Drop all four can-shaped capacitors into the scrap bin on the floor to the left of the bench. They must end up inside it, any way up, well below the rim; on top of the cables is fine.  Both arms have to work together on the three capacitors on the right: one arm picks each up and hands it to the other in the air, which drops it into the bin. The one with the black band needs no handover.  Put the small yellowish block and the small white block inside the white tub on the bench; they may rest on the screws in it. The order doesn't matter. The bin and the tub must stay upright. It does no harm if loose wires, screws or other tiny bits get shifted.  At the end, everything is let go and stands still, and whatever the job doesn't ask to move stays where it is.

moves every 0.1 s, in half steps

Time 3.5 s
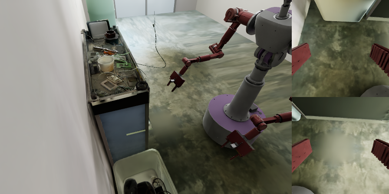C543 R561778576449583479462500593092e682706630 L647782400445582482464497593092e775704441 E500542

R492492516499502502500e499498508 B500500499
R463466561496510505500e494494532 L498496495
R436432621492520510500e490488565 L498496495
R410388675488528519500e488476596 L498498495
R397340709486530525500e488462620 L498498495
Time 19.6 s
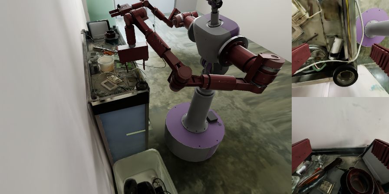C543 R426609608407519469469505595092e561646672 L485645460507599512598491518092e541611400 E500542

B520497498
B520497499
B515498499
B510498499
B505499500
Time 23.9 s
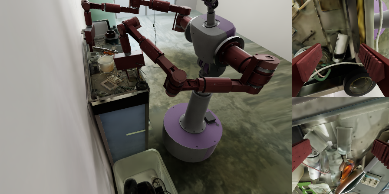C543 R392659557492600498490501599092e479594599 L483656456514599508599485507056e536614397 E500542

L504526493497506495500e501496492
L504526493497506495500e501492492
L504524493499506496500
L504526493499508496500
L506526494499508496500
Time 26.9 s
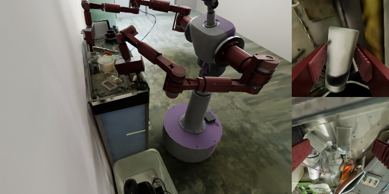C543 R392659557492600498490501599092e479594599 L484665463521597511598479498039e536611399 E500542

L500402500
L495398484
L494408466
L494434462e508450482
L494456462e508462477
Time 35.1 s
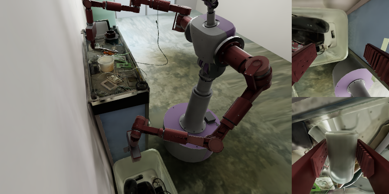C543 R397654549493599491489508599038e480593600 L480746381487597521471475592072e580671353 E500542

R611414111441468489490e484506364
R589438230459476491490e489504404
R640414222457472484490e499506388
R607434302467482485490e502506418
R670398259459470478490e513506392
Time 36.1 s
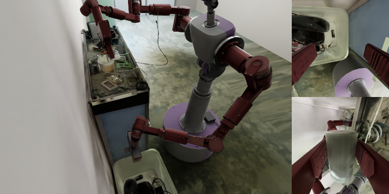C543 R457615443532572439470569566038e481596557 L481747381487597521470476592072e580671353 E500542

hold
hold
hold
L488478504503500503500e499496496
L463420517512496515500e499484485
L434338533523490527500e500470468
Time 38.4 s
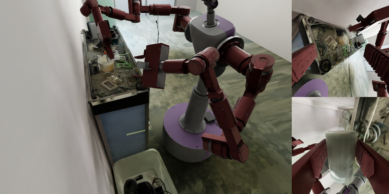C543 R456616444532573439470569566038e481596557 L490603406435542563511423563072e584645331 E500542

L437516595532510479500e447506539
L392530666555514462500e408506573
L375542701560512453500e395504593
L390548695551508454500e404502596
L432536633532504469500e438500570
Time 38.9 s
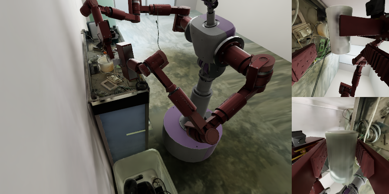C543 R456616444532573439470569566038e481596557 L463614448454529584482404523072e563646349 E500542

L475514555513502487500e475500530
L494500511
hold
hold
hold
hold
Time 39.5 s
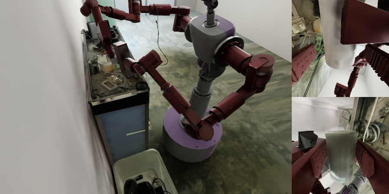C543 R456616444532573439470568567038e481596558 L461615453456527586479404520072e560647352 E500542

L500500500500500500460
L500500500500500500460
L501500498500500500460
L501500498500500500463
L500500500500500500464
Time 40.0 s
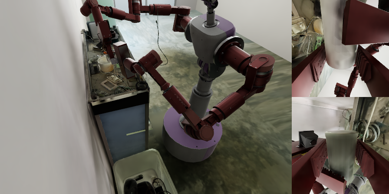C543 R456616444532573439470569567038e481596558 L461615453456527586479404520037e560647352 E500542

L502498501500500500464
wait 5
R500500500500500500517
R500500500500500500517
R503500499500500500512
hold
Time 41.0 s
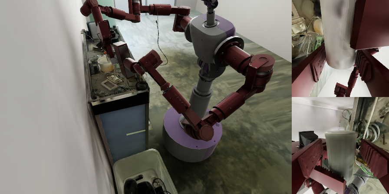C543 R456616444531573439471569567056e481595558 L461615453456527586479404520037e560647352 E500542

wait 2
R480464527
R463430555
R475450536
R495486509
hold
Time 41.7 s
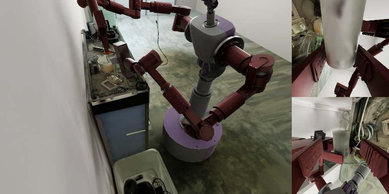C543 R451607451531572438472569567056e482590559 L461615453456527585479404520037e560646352 E500542

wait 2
R490506511503502503500e498498506
R466524544510508508500e491500533
R441546588519516513500e483504570
R419570633528522518500e480508605
R414590667533526520500e484510628
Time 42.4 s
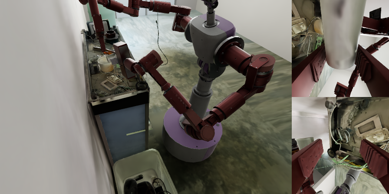C543 R440616467519582447472557578056e479590571 L461615452456527585479404520037e561646352 E500542

R422606695536530518500e493512645
R436618715539530515500e505514656
R458622718540528512500e518514647
R483614701535524508500e527512634
R501602680530520504500e532512618
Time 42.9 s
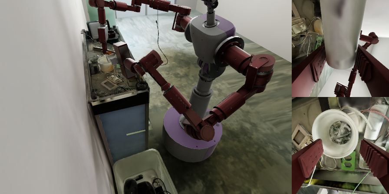C543 R427647521497597477489522597056e481594609 L461615452456527585479404520037e561646352 E500542

R512578639523514501500e531510591
R512546584513508500500e520506553
R504518531e509502522
R501504504
hold
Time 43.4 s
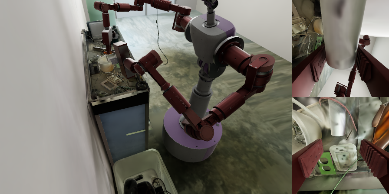C543 R428658542495599488497511599056e486595622 L461615453456527585479404520037e562647351 E500542

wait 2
L487536420486490504490e527512475
L478616244457470509490e591534423
L485594291467474504490e578528437
L517602257461472498490e595524436
L538610236452472499490e604522436
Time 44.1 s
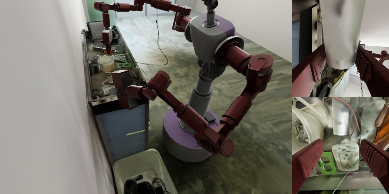C543 R429658541495599488496512599056e485595622 L460634408441546566478412542037e576652339 E500542

L523564343476482496490e563512464
L508514471
hold
hold
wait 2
L491536501495500496490e496506505
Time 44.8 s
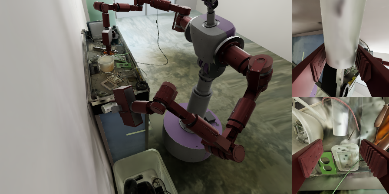C543 R428658541496599488496512599056e485595622 L463643386436554555472417548037e586654334 E500542

L472636501486502485490e490526522
L466758506474506472490e483550545
L494860513460512461490e485572564
L508728513475510475490e492546542
L540742518473516474490e494550549
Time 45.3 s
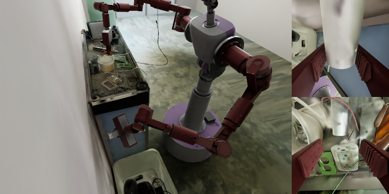C543 R428658541495599488496512599056e485595622 L460707388456579542460441570037e582666346 E500542

L583834517457528464490e497570573
L574736519472520471490e501550553
L582686515476520477490e503542547
L600704510470528475490e507546555
L592662514478524478490e506538546
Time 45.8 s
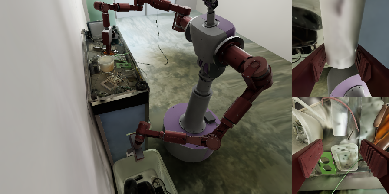C543 R428658541495599488496512599056e485595622 L484769391487596523468474591037e583678360 E500542

L539560505492508491490e504514518
L506510502
hold
hold
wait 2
R497510497 L500500500500500500536
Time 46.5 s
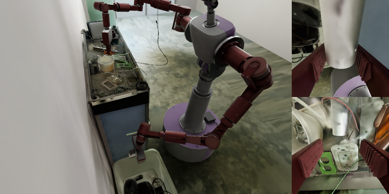C543 R428658541495599488496512599056e485595622 L486773391489597522470476592042e583680362 E500542

R492522493 L500500500500500500536
R490526492 L500500500500500500526
R492524493503498499500
R492526493
R490526492
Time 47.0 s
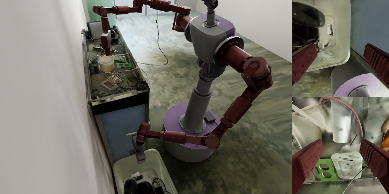C543 R426664539496599489496511599056e484598619 L486773391489597522470476592072e583680362 E500542

R494526494
R499528496
R499530497
R499522497
R501520498
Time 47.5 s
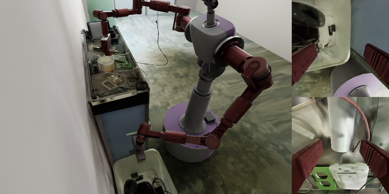C543 R425671538496599489496511599056e483600618 L486773391489597522470476592072e583680362 E500542

R499526497
R499530497
R501522498
R500508500500498500460
R500502500500498500460
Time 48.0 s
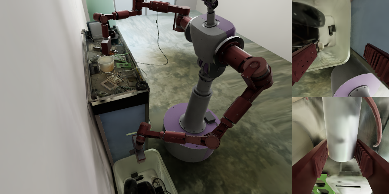C543 R425675538496599489496511599036e483602618 L486773391489597522470476592072e583680362 E500542

R500500500500500500465
R500500500500500500465
R500502500500500500465
R501484503 L502480494
R501468503 L506458489
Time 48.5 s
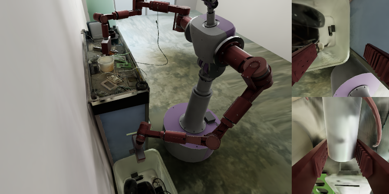C543 R425674538496599490496510599036e483601618 L486770391488597522470476592072e583679360 E500542

R503440505 L508424477
R503416509 L511400468
R503406509 L508390463
R503406509 L510390465
R501446504 L504436480
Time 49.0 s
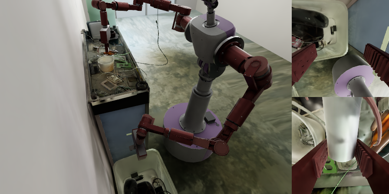C543 R426653540496599489496510599036e484594618 L488744384488597522471475592072e586673350 E500542

R500484500 L500484494
hold
hold
hold
R507488454492494497490e492502480
R536454335472480495490e472508425
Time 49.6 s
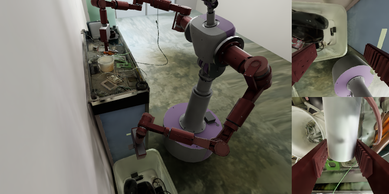C543 R428650532498599484493516598036e483593614 L487743384487597522471475592072e586672349 E500542

R589410209451464488490e459518364
R570438302468474489490e473514403
R606420288461472483490e481518386
R668374223444462473490e486530343
R623412315462472481490e494520391
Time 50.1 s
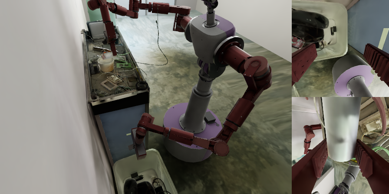C543 R457625468522583448471556578036e477598583 L488743383488597522470475592072e586673350 E500542

R603428374473478480490e502518412
R595426393475480481490e506516422
R558460441486488491490e504508457
R510490489
hold
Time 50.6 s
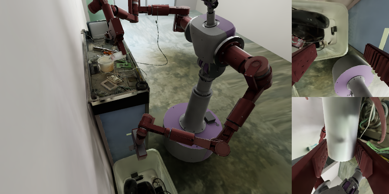C543 R472614451535573441470568566036e477600569 L488743382488597522470476592072e586672349 E500542

hold
hold
L481464506504498506500e498492493
L440364522518492523500e491472476
L402236539532488543500e487448458
L407126549544490557500e485426444
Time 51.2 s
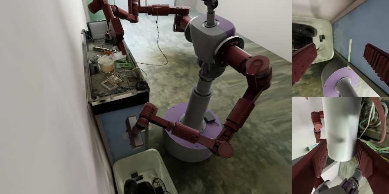C543 R471614451535573441470568566036e477600569 L477716388472590533470459586072e585667345 E500542

L452258528526496536500e493452466
L492236531525500538500e495448465
L538128555537504553500e499430453
L533240532523504539500e500450468
L563294532516508533500e504458474
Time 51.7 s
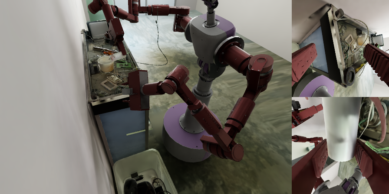C543 R471615451535573441470568567036e477600569 L477631400440557556495427568072e584651334 E500542

L597270543519510536500e506452470
L584322532511508529500e506460477
L536436512503504511500e501484492
L506488502
hold
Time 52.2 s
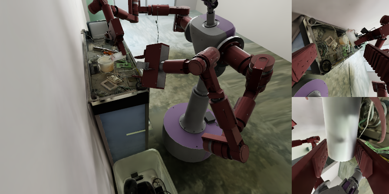C543 R471615451535573441470568567036e477601570 L490603405435542563511423563072e583645332 E500542

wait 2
L483504526510504495500e486502510
L437516593532510479500e447506537
L393534667553514461500e409508571
L376548705560512453500e395508593
L392550694553508455500e409506594
